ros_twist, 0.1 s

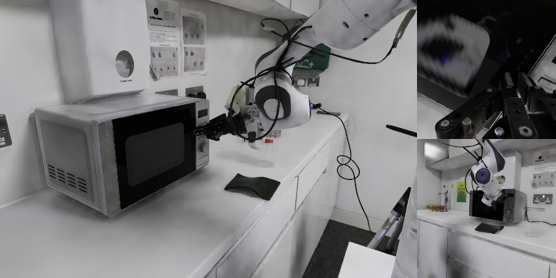R 617 -107 164, 93 22 -28, 31 -90 31, 13. Camera 96 588 395, 55 -79 -29, -82 -57 0

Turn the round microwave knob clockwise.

twist: {linear: {x: 0.001, y: -0.113, z: -0.167}, angular: {x: -0.09, y: -0.24, z: -0.65}}
gripper: {position: 0.040}
